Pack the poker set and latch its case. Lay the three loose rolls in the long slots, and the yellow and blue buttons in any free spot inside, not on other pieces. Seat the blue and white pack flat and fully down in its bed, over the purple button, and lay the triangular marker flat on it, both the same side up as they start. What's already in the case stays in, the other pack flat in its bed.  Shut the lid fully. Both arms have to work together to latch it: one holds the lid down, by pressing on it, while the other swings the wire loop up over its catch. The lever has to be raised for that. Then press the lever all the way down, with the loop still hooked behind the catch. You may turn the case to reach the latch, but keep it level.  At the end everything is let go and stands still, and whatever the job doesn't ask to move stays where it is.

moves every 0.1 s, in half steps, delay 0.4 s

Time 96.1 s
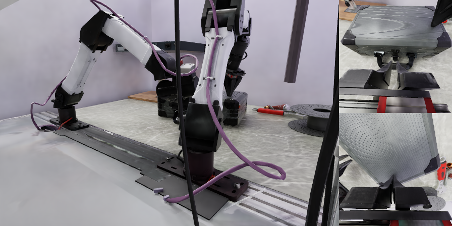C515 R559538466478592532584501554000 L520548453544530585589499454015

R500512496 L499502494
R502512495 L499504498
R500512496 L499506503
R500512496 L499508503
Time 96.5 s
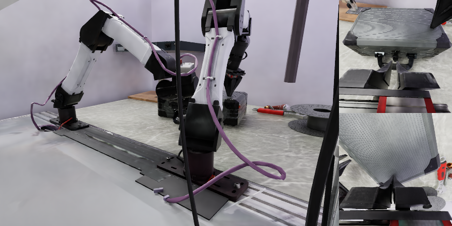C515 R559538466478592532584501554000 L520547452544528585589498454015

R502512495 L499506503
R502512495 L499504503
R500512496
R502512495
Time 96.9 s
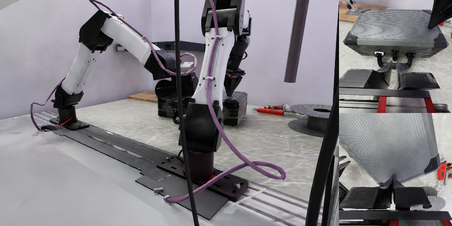C515 R559538466478592532584501554000 L520546452545528585589498454015

R500512496
R500512496 L507504512496500502500
R502512495 L512506523493500504500
R500512496 L515506528491500505500
R500512496 L514508535488500507500
R502512495 L512506532486502507500
R502512495 L511500526483504507500
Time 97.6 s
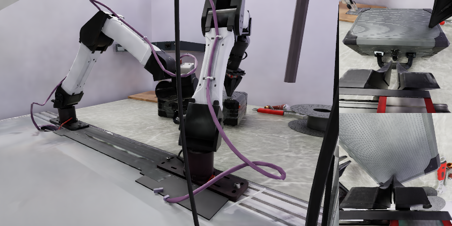C515 R559538466478592532584501554000 L521547452545528585589499454015

R500512496 L512494519482504505500
R500512496 L513486516481504503500
R500512496 L510482511484504499500
R502512495 L508480503485504497500
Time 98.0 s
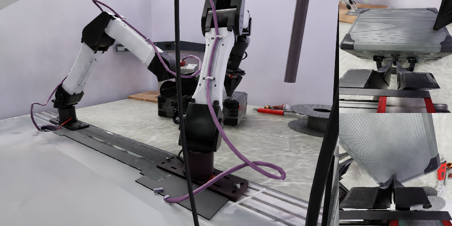C515 R559538466478592532584501554000 L522549457542530586589502455015

R502512495 L503480489486504496507
R500512496 L496482480486502496507
R502512495 L495492478485502497535
R500512496 L495500478485502497530
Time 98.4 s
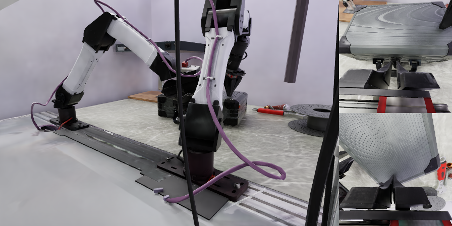C515 R559538466478592532584501554000 L523550460541535584589504455015

R500512496 L501508481484502495521
R500512496 L504514482485504497500
R502512495 L504514482485504497500
R502512495 L505518488487504498500
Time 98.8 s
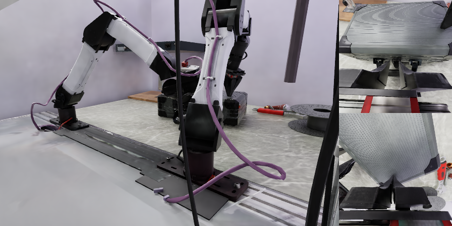C515 R559538466478592532584501554000 L523550460541536584589504455041

R500512496 L505522493488504499500
R500512496 L504524495488504499500
R500512496 L504526500489504501500
R502512495 L505528502490504503500
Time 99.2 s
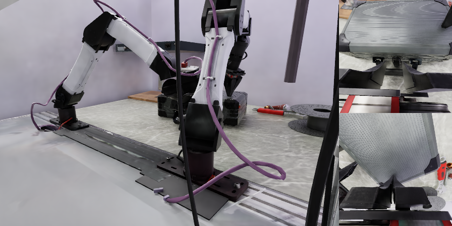C515 R559538466478592532584501554000 L523551459541537583589502455051

R500512496 L506526506492504502500
R500512496 L504524507493504504500
R500512496 L501524506493502504500
R500512496 L501520502493502504500
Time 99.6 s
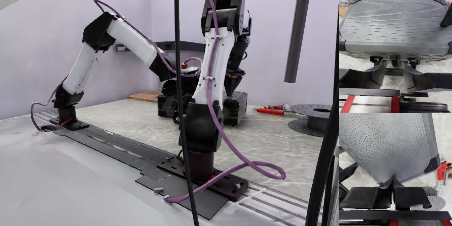C515 R559538466478592532584501554000 L524552458542538582589499455051

R500512496 L499520498493502504500
R502512495 L499520498493502504500
R502512495 L499518498491502505500
R500512496 L500516500493502504500
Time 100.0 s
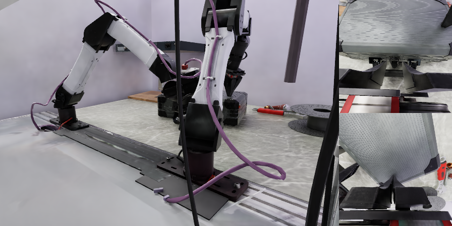C515 R559538466478592532584501554000 L524553459542537582589499455051

R500512496 L498514501495502503500
R500512496 L498510501
R500512496 L497506499
R502512495
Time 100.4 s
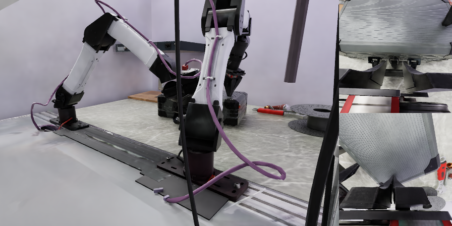C515 R559538466478592532584501554000 L524554459543540581589499454051

R502512495
R500512496
R500512496
R500512496
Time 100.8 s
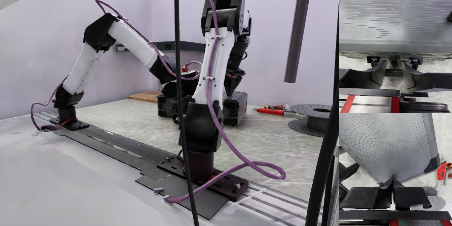C515 R559538466478592532584501554000 L524555459543541580589499454051

R502512495
R502512495
R500512496
R500512496
R500512496 L500498500500500500495
R502512495 L500498500500500500495
R502512495 L500498500500500500492
R500512496 L500498500500500500492
R500512496 L500498500500500500492
R502512495 L500498500500500500492
R502512495 L500498500500500500492
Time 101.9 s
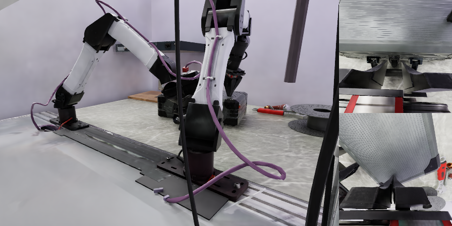C515 R559538466478592532584501554000 L524555459543541580589499454046

R500512496 L500498500500500500492
R500512496 L500498500500500500492
R500512496 L500498500500500500492
R502512495 L500498500500500500492
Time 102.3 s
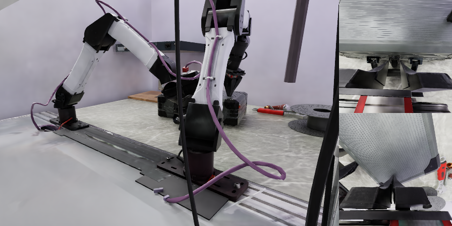C515 R559538466478592532584501554000 L524555459543541580589499454034

R502512495 L500498500500500500492
R500512496 L500498500500500500495
R500512496 L500498500500500500495
R502512495 L500496500500500500506
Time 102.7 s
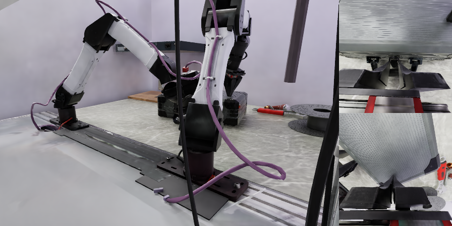C515 R559538466478592532584501554000 L524555459543541580589499454027

R502512495
R500512496
R500512496
R502512495 L503500505
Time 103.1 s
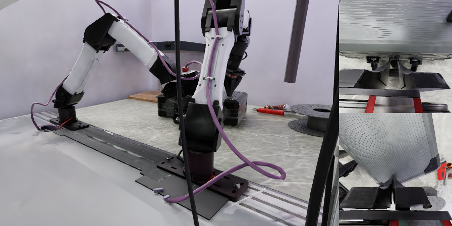C515 R559538466478592532584501554000 L524555459543541580589499454027

R502512495 L505504509
R500514496 L507508512
R500512496 L508510519
R500512496 L509514522
R502512495 L510516524
R502512495 L509512520
R500512496 L509512520
R500512496 L508510519
R502512495 L508510519
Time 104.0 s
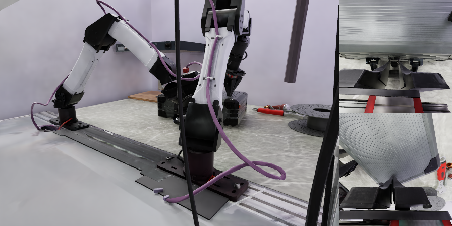C515 R559538466478592532584501554000 L525556460543542580588499453027

R502512495 L507510517
R502512495 L507510517
R500512496 L507510517
R502512495 L507508514
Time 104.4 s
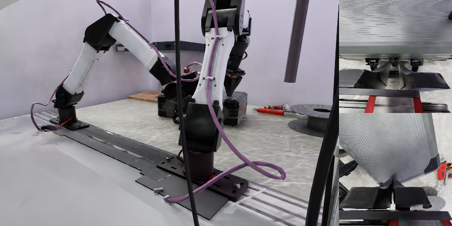C515 R559538466478592532584501554000 L525556460543542580588501452027

R502512495 L506508511
R500512496 L506508511
R500512496 L506508511
R500512496 L502504504
